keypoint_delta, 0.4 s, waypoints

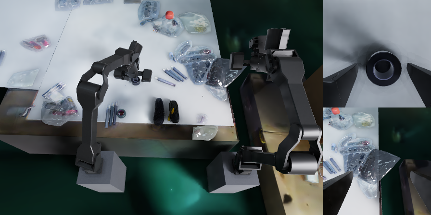R 337 570 533, 1 66 75, 100 0 0, 86. L -146 830 633, 3 97 23, 99 1 -14, 74. Camera 851, -1 87 49, 100 1 0

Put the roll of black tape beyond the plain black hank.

R500500500 L500504500427500510573501490
